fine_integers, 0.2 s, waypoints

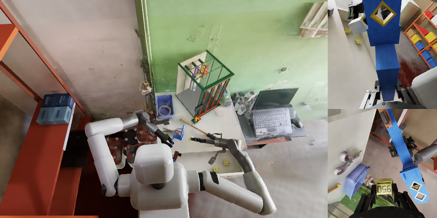R 288 -227 158, 33 89 -32, -37 43 82, 29. L 267 -81 133, -59 -72 -37, -75 33 57, 30. Camera -133 -25 1241, 52 -1 -85, -5 -100 -1
28755,-22747,15826,-1821,22016,14395,2887,26710,-8139,13313,13556,-13994,1441,2990

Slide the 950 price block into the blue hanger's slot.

29885,-20933,20265,-4992,20559,13976,0,26708,-8139,13312,13567,-13992,1452,0
